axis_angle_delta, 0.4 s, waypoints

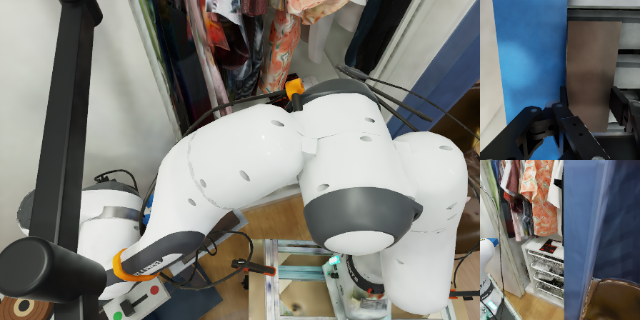R 631 -4 163, 1 0 -100, -61 79 0, 45. Camera 322 146 968, 1 -45 -89, -100 -2 0

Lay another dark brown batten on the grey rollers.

position: -0.2 -0.1 0.1; rotation: -0.71 0.44 0.54 0.1; gripper: 6.8
